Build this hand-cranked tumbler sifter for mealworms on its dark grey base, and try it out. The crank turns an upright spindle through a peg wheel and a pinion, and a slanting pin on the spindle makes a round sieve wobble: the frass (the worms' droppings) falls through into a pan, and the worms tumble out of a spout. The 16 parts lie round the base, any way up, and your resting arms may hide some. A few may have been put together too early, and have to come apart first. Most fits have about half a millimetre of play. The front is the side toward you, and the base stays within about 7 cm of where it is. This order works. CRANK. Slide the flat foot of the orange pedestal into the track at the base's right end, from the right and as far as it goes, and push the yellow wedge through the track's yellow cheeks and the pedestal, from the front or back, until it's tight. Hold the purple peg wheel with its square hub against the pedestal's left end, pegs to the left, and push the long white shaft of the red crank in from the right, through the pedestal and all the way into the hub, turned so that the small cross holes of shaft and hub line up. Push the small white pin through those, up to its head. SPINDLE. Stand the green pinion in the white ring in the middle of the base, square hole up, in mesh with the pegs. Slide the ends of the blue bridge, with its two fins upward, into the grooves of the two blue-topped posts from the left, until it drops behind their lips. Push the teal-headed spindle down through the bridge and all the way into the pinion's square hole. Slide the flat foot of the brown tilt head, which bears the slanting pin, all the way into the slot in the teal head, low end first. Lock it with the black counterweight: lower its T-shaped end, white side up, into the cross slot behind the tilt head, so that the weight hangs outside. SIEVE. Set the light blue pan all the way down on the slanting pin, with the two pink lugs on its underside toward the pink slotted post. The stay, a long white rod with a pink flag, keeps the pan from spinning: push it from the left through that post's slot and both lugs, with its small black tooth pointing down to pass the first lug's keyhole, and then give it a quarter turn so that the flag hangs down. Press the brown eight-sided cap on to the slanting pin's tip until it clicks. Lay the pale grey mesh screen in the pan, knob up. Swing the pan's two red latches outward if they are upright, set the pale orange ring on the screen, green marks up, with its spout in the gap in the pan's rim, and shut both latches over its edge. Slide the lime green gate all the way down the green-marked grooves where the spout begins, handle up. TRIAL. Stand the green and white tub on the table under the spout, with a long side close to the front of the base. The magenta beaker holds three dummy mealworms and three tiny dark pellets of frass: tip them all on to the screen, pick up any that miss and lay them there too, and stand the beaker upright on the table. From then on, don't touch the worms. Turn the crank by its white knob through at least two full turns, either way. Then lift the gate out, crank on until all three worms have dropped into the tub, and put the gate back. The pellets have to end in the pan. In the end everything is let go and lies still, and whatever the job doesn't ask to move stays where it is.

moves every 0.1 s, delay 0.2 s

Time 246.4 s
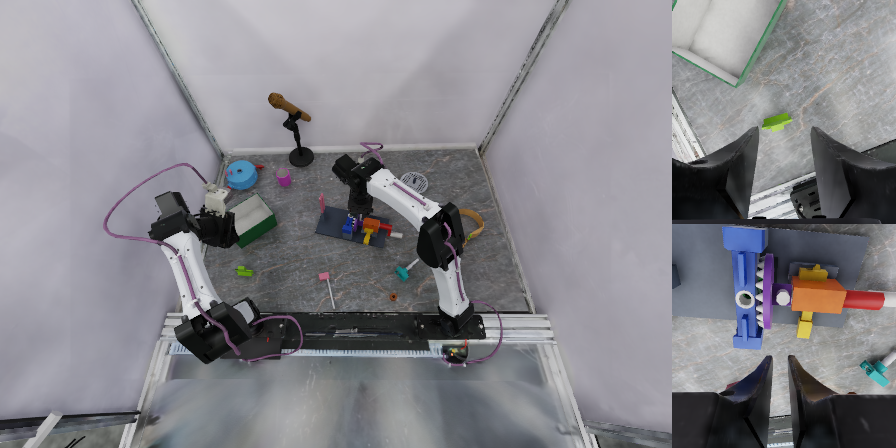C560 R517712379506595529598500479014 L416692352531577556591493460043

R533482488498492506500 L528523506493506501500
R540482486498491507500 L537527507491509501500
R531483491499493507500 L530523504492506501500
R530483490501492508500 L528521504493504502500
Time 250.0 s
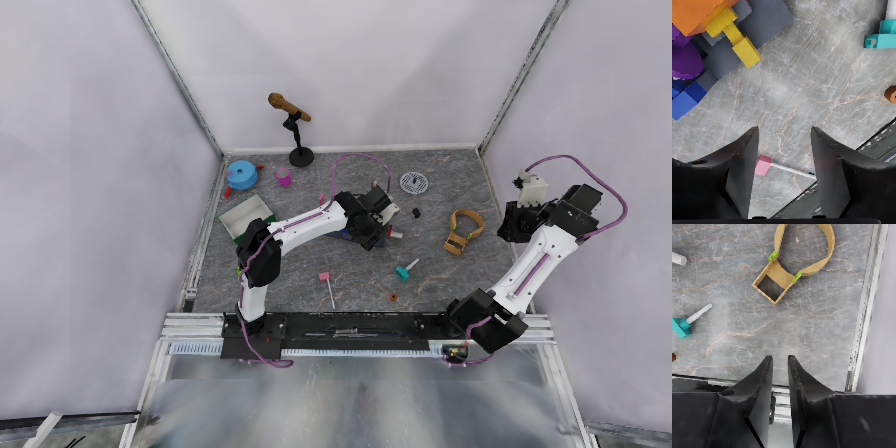C560 R610682347493577563600505505014 L517715353533593518561494421043

R499484501511495496500 L529512488503498504500
R501484500510497497500 L536512490504497503500
R500485501509497498500 L529511491503498503500
R498492503507497500500 L528514487503498503500
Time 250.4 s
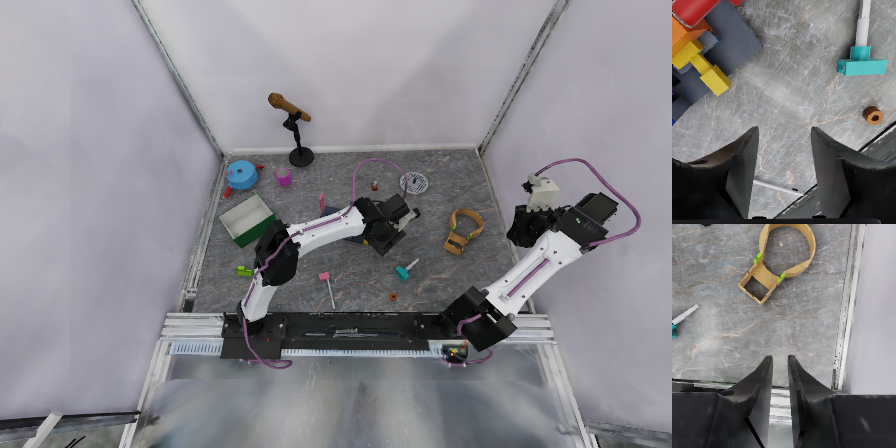C560 R614679344497574567600499505014 L528718350532593519560495420043

R496499504505498502500 L527515487503497503500
R496504504503499503500 L530516489504497503500
R496504504503499504500 L524513489503498503500
R496504504503499504500 L519514489503498503500
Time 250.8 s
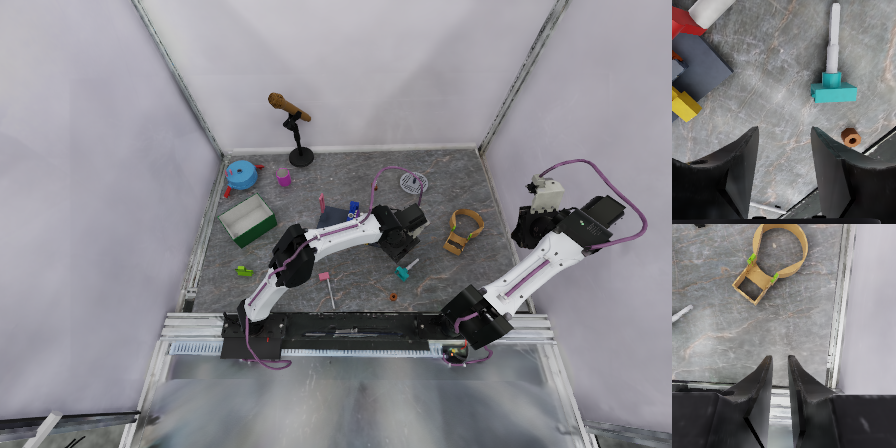C560 R615678343499573569600497504014 L539722347532593520560497420043

R496504504503499503500 L513511491503497503500
R496504504503499503500 L514509494504496502500
R496503503503499503500 L513509494503497502500
R496502504503499503500 L511509493503498503500
